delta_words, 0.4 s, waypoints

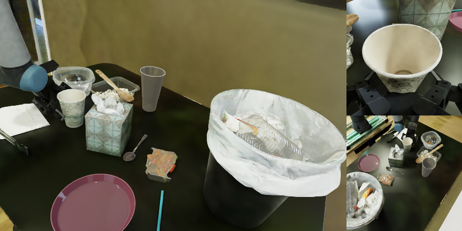R -289 458 646, 79 57 -22, -26 -1 -97, 85. Camera 507, 8 54 83, 99 -15 0

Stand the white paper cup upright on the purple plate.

R right 3 near 1 tipaway 0 close 7
